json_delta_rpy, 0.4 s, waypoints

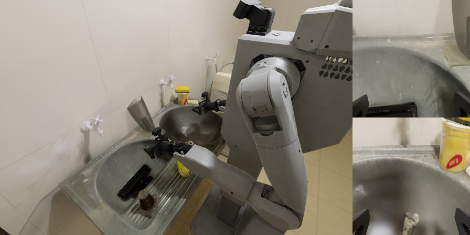R 442 -234 91, 93 2 -36, 1 -100 -2, 89. L 447 248 95, 93 0 -36, 0 -100 0, 90. Camera -57 712 753, 48 -66 -58, -81 -58 0

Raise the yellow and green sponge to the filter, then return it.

{"right": {"position": {"x": 64.4, "y": -90.5, "z": 72.0}, "rotation": {"roll": -2.4, "pitch": 9.8, "yaw": 20.0}}, "left": {"position": {"x": -101.3, "y": 110.7, "z": -7.3}, "rotation": {"roll": -0.7, "pitch": 19.0, "yaw": 3.3}, "grip": 0.99}}
